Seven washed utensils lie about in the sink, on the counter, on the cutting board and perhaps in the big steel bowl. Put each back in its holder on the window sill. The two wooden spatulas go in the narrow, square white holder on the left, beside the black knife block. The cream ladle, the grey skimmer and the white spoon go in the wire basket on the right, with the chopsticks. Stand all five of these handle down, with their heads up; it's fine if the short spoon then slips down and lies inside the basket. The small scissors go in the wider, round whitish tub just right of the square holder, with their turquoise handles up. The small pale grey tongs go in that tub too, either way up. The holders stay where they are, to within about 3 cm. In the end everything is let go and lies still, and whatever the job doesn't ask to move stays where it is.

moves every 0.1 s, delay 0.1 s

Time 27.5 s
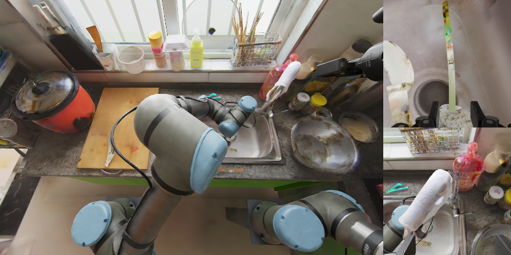C563 R593585332501586552600501498088 L548720352487599504533500594039

L497514500
L498513500
L498512500
L497513500
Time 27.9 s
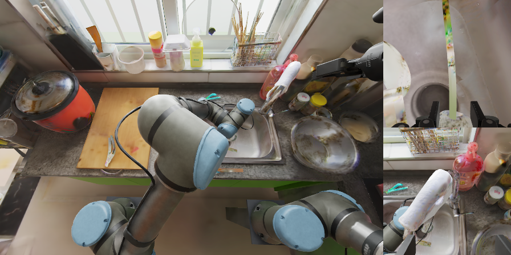C563 R593585332501586552600501498088 L548725352487599504533500594039

L497512500
L497512500
L498513500
L498512500
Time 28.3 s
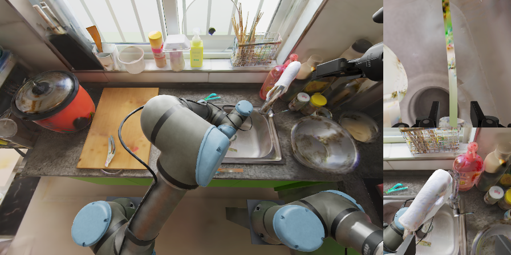C563 R593585332501586552600501498088 L547729352487599504533500594039

L498510500
L498509501
L498508500
L499505500
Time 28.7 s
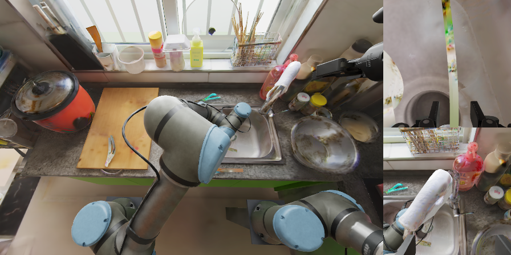C563 R593585332501586552600501498088 L546733352487599504533500594039

hold
hold
L500500500500500500462
L500500500500500500462
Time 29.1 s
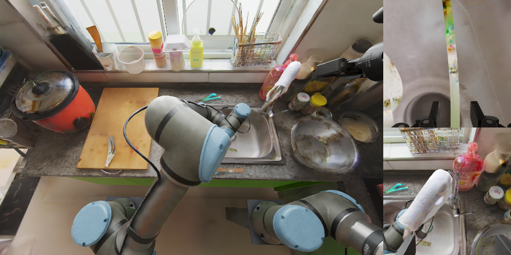C563 R593585332501586552600501498088 L546734352487599504533500594038

L500500500500500500463
L500500500500500500479
L500500500500500500490
L500500500500500500490
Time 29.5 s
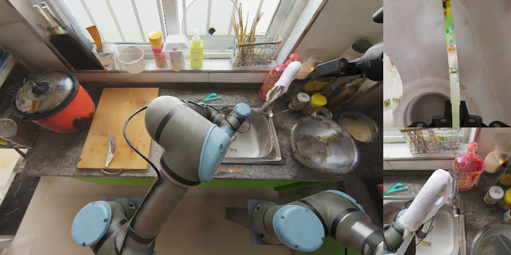C563 R593585332501586552600501498088 L546734352487599504533500594011

L500500500500500500490
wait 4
L500494500
L501488500
L501482500
L502481500
L502481500
L502482499
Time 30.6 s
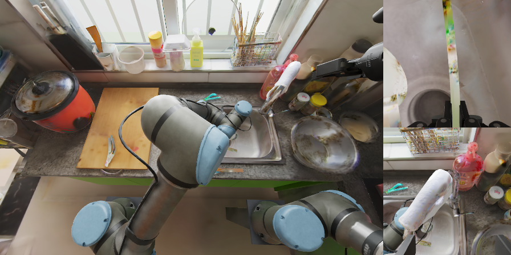C563 R593585332501586552600501498088 L546728352487599504533501594011

L502481500
L502481499
L502481499
L502481500
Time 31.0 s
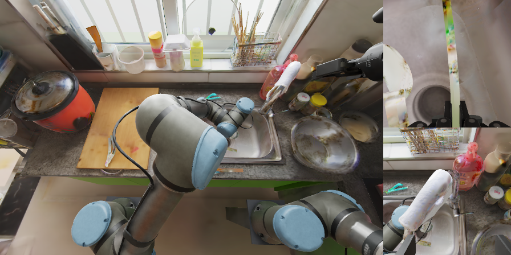C563 R593585332501586552600501498088 L547723352487599504533501594011

L501488500
L501493500
L501498500
L501498500
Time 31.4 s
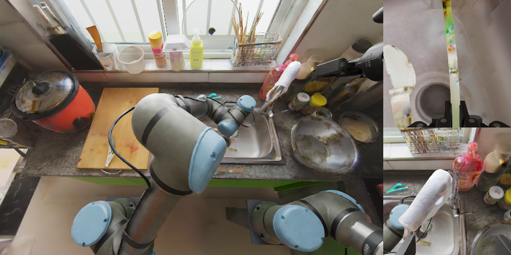C563 R593585332501586552600501498088 L547719352487599504533501594011

L501498500
L501498500
L501498500
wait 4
L511478513502496496490
L535418544506486484490
L559332578511474469490
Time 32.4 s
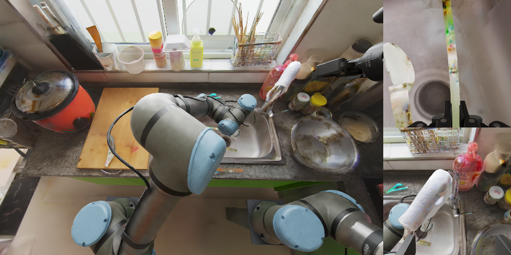C563 R593585332501586552600501498088 L550714355490599505530498595011

L543364560508480475490
L536324556509479471490
L516397528504488483490
L519313539508481471490
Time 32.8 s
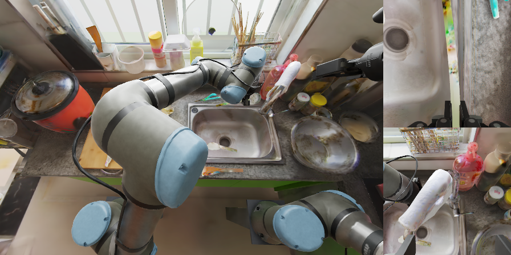C563 R593585332501586552600501498088 L566659376521596517500482598011

L506399515503490484490
L503342516506487476490
L498394503503492484490
L497410503503493486490
